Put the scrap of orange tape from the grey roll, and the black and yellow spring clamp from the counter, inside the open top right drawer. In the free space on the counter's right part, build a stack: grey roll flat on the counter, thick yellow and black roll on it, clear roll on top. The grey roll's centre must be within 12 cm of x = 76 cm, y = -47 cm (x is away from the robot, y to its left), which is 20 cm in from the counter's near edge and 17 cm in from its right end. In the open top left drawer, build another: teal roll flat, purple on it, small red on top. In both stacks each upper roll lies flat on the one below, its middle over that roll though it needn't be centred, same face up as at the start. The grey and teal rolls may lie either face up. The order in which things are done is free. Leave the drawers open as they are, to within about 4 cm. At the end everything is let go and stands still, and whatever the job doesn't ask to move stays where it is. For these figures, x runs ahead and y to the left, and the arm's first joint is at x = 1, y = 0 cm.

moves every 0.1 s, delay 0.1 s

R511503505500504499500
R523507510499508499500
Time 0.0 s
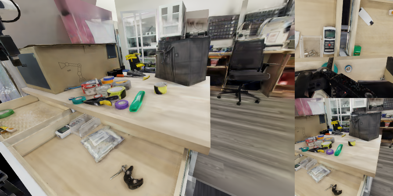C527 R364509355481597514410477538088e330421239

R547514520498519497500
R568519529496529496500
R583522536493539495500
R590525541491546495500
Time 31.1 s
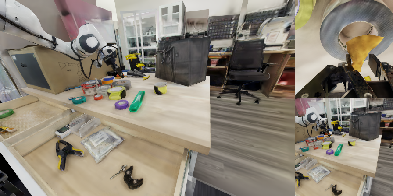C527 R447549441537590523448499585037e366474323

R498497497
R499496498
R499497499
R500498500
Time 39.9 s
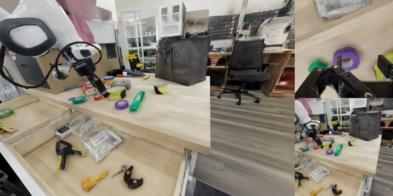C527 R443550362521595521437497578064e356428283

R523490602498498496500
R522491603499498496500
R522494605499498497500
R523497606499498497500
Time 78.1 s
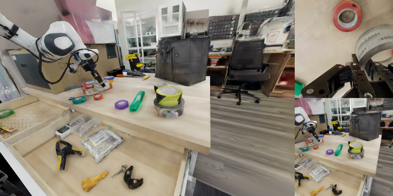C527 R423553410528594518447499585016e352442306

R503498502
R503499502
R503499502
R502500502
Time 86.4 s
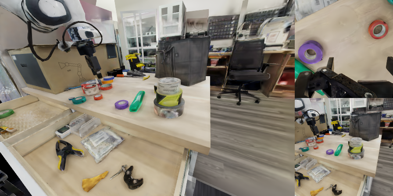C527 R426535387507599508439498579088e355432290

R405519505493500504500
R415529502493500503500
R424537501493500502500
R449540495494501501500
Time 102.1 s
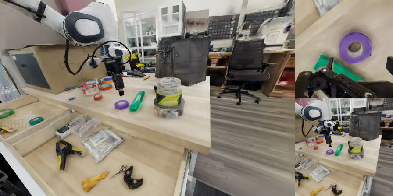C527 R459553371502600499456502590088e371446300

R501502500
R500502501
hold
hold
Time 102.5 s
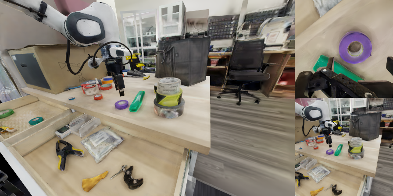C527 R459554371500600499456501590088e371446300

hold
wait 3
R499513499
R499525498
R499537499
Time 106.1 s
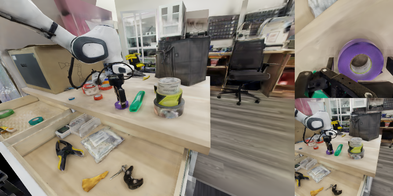C527 R458570370500600500456500590088e374452303

R501500501500500500460
R501500501500500500460
R501500501500500500460
R501500501500500500460
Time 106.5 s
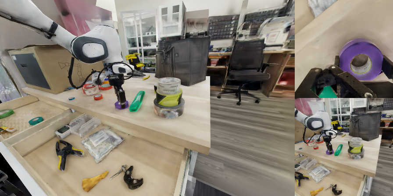C527 R458570370500600500456500590069e374452303

R501500501500500500460
R501496501500500500460
R501492501
R501482501
R501471501
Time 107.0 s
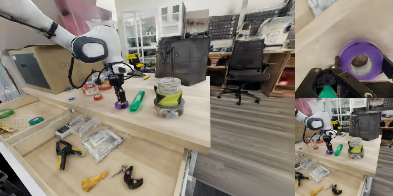C527 R458569371500600500456500590069e374452303

R500466499
R498463497
R498472495
R498481493
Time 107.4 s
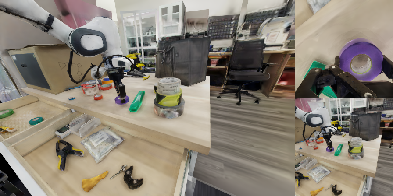C527 R459562372500600502456499590069e373450302

R498490493497500501490
R498495493497500501490
R498496493497500500490
R499496494497500500490
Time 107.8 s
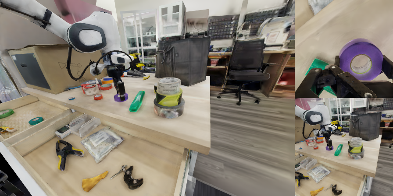C527 R459560372500600502456498590069e373448301

R499495494
R500495496
R500496498
R500497499
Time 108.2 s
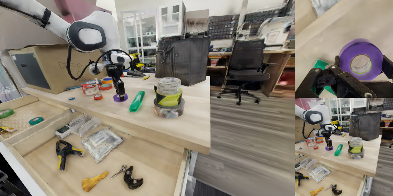C527 R458559371500600500455500589069e372448301

hold
hold
hold
hold
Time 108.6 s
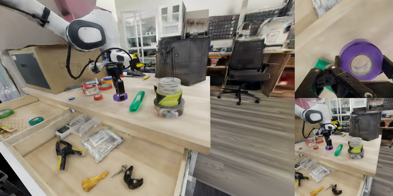C527 R458558371500600499455500589069e372448301

R495491501
R489481502
R466476506500499500490
R445474509500498500490
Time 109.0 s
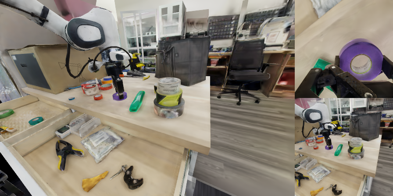C527 R458557371500600499456501590069e371447301

R421484510500497500490
R406493509500497501490
R400502508501496500490
R400508507502496500490
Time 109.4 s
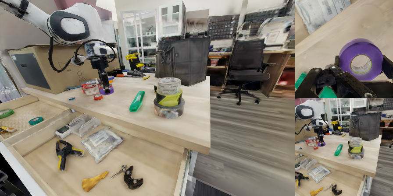C527 R437551377499600497453502588069e361439298

R401510506502496499490
R403510506503496499490
R405509507503495499490
R406508507503495499490
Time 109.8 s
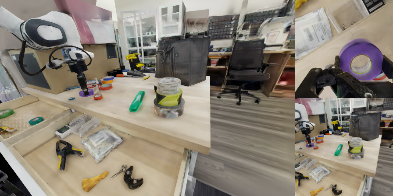C527 R407554381499600497449502586069e351433294

R407507508503495499490
R408507509503495499490
R408507510503495500490
R409507511503495500490
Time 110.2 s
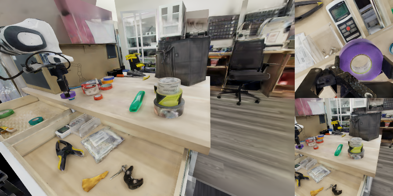C527 R377557385500600497444502583069e343430291

R410508511503496500490
R411508512503496499490
R411510513503496499490
R411511515503496500490
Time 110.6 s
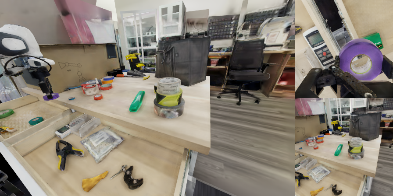C527 R348559389500600497440502580069e336429291

R412517516502496500490
R414524518502496500490
R417535521502496500490
R419544525502496500490
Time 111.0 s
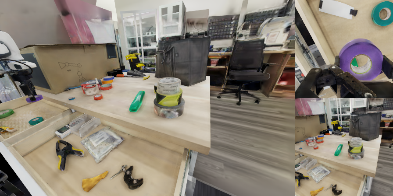C527 R320562390501600498436502577069e330431294

R427560525501497501490
R434573525501497501490
R453581523
R469585520
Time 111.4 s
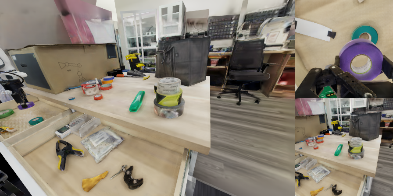C527 R300573393501600498434502575069e323437302

R484572518
R493556516
R497538515
R498525514
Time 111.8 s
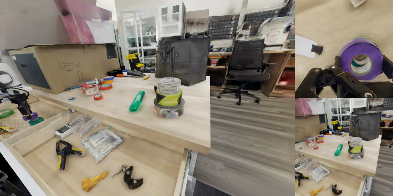C527 R292596395501600497433503574069e318450315

R498515512
R498509510
R498506509
R498505508
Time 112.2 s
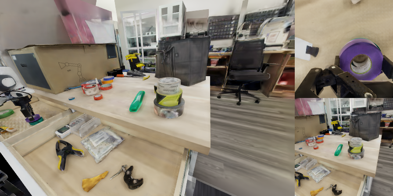C527 R292600396501600497433502574069e317454317

R498506507
R499506506
R499506505
R499505504
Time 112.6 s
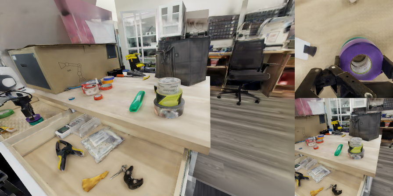C527 R292600397500600498433501574069e317454318

R499503503
hold
hold
hold
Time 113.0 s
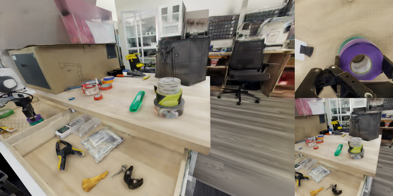C527 R292602398500600499433501574069e317456318

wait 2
R501499498
R501499498
R501499498
R501499498
R501499498
R501499498
R501499498
R501499498
R500499498
R500499498
R500499498
R500499498500499500519
R500498499500499500519
R500498499500499500519
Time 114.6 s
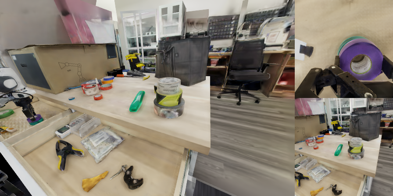C527 R292602398500600499433501574073e317456318

R500498499500499500512
R500486499
R500475499
R501451498
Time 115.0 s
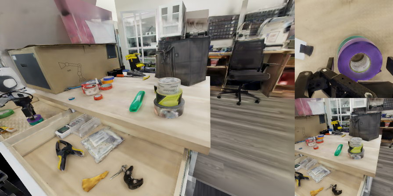C527 R292601398500600500433500574088e317454317

R502430497
R508413494
R513404491
R528407486
